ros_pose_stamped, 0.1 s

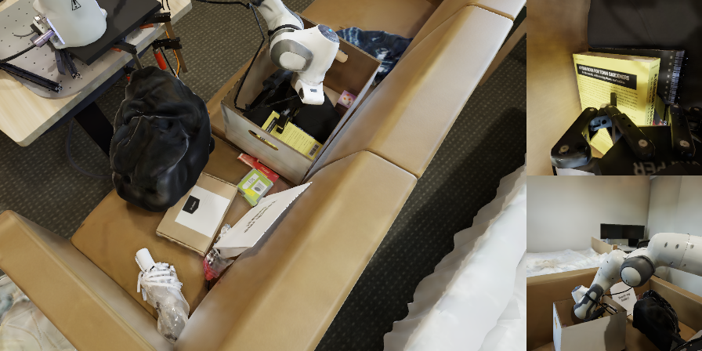R 592 209 92, -13 -33 -94, -8 94 -32, 55. Camera 920 -367 1029, -26 37 -89, 81 58 0
pose: {position: {x: 0.5923, y: 0.2092, z: 0.0923}, orientation: {x: 0.028, y: -0.983, z: 0.166, w: 0.070}}
gripper: {position: 0.0553}

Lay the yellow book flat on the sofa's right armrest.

pose: {position: {x: 0.5903, y: 0.1949, z: 0.1123}, orientation: {x: 0.032, y: -0.978, z: 0.192, w: 0.077}}
gripper: {position: 0.0155}
